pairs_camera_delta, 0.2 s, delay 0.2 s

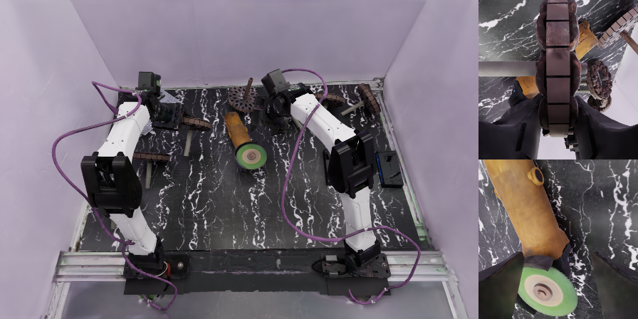R 83 -106 1015, -24 13 96, 96 20 22, 71. L -171 -126 978, 29 8 95, 15 -99 3, 29. Camera 951, -3 -51 -86

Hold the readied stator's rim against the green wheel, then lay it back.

R: position x=+90 y=-84 z=+10 rotation rx=+6.7 ry=+12.8 rz=+35.2 grip=-5 | L: position x=+6 y=-127 z=+50 rotation rx=+10.4 ry=-8.2 rz=-16.0 grip=-29
